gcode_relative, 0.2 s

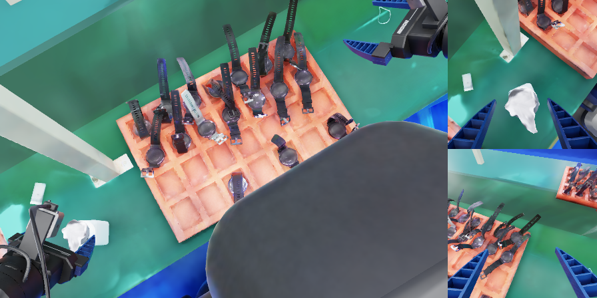R 331 -417 239, 74 31 -60, 37 -93 -1, 102. L 283 281 145, 31 -37 -88, -76 -65 0, 77. Camera 129 26 897, 19 -12 -97, -52 -86 0

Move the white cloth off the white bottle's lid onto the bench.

T2 G91 G1 X0.0 Y0.0 Z0.0 A0.0 B0.0 C0.0 S36.9
